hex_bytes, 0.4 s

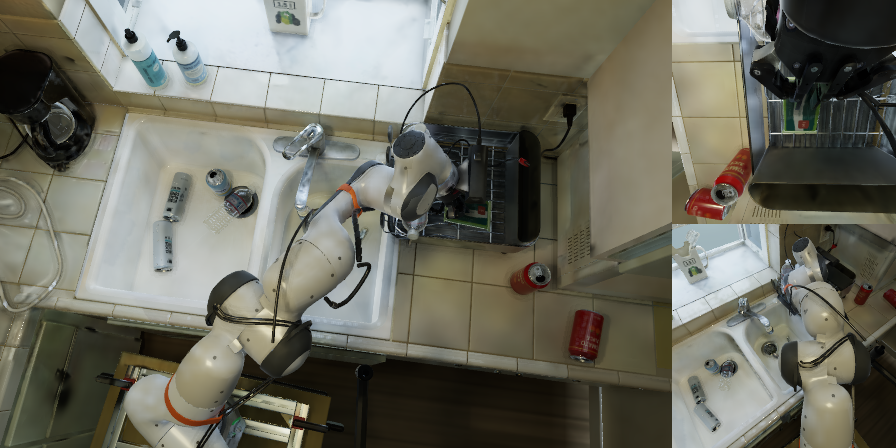R 324 1179 410, 53 85 -9, 15 1 99, 23. Camera 1289, 0 96 29, 100 0 0

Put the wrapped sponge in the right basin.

7FE7FE80780E804802119
